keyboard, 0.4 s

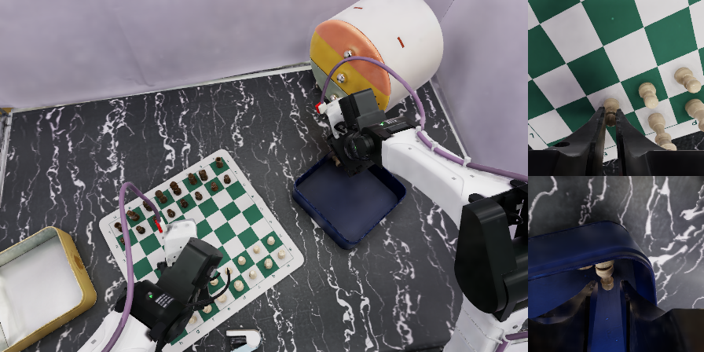R 207 726 347, -3 92 40, 84 -19 51, 22. L -135 718 69, -7 92 40, 98 -1 19, 10. Camera 754, 0 92 40, 100 0 0

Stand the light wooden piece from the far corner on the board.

R> a1 L> x10
